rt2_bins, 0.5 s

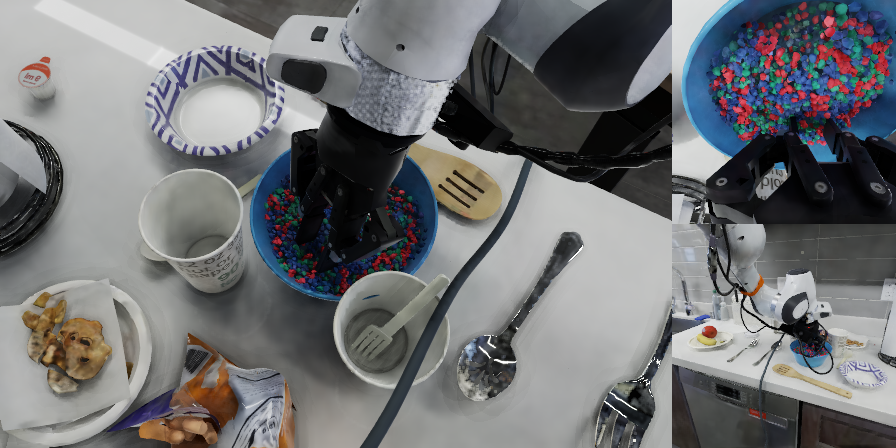R 712 -67 51, 42 1 -91, 15 99 8, 34. Camera 853 121 559, -30 -34 -89, -75 66 -1

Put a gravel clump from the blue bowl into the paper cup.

0 128 128 128 128 128 128 158
